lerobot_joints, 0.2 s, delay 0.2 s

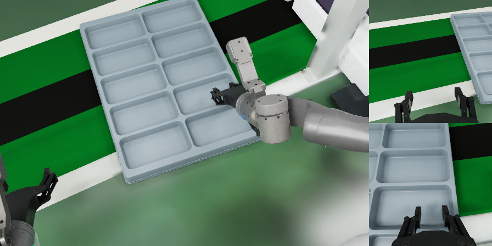R joints 39 48 -70 -90 89 12 -45, 549 -263 57, 73 -8 -68, -11 -99 -1, 36. L joints 5 22 3 -125 -37 59 15, 474 205 195, 82 -17 -55, -18 -98 4, 72. Camera 129 63 873, 41 -21 -88, -46 -89 0
{"right_j1.pos": 39.2, "right_j2.pos": 47.7, "right_j3.pos": -69.8, "right_j4.pos": -89.8, "right_j5.pos": 88.6, "right_j6.pos": 11.6, "right_j7.pos": -45.5, "right_grip.pos": 50, "left_j1.pos": 4.8, "left_j2.pos": 21.6, "left_j3.pos": 3.0, "left_j4.pos": -125.4, "left_j5.pos": -36.8, "left_j6.pos": 59.4, "left_j7.pos": 15.2, "left_grip.pos": 100}

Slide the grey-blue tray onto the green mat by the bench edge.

{"right_j1.pos": 43.9, "right_j2.pos": 37.6, "right_j3.pos": -66.8, "right_j4.pos": -79.5, "right_j5.pos": 90.3, "right_j6.pos": 19.6, "right_j7.pos": -47.1, "right_grip.pos": 50, "left_j1.pos": 4.8, "left_j2.pos": 21.6, "left_j3.pos": 3.0, "left_j4.pos": -125.4, "left_j5.pos": -36.8, "left_j6.pos": 59.4, "left_j7.pos": 15.2, "left_grip.pos": 100}
